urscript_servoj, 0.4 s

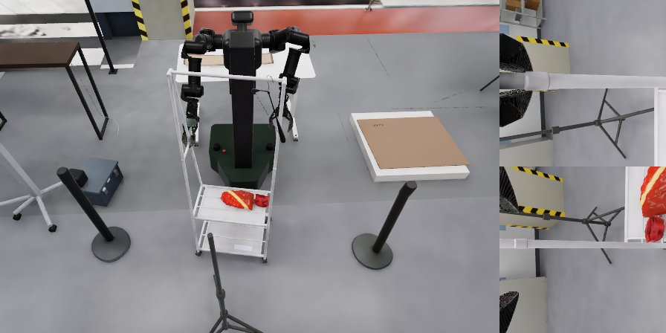R joints 125 -19 9 -110 -29 27 -13, -648 -220 250, -80 9 -59, -12 -99 1, 90. L joints -64 171 -175 -89 0 22 -1, -716 344 232, -81 12 -58, -16 -99 2, 16. Camera -2101 32 1717, 63 -3 -77, -3 -100 1
servoj([2.1874, -0.3394, 0.1492, -1.9198, -0.5006, 0.4779, -0.2205]) # right
rq_move(13) # right
servoj([-1.1094, 2.9928, -3.0489, -1.5526, 0.0073, 0.3834, -0.0137]) # left
rq_move(211) # left

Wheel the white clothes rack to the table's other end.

servoj([2.1778, -0.3326, 0.1635, -1.8822, -0.4973, 0.4628, -0.2101]) # right
rq_move(15) # right
servoj([-1.1215, 2.9985, -3.0575, -1.5308, 0.0072, 0.3815, -0.0134]) # left
rq_move(255) # left
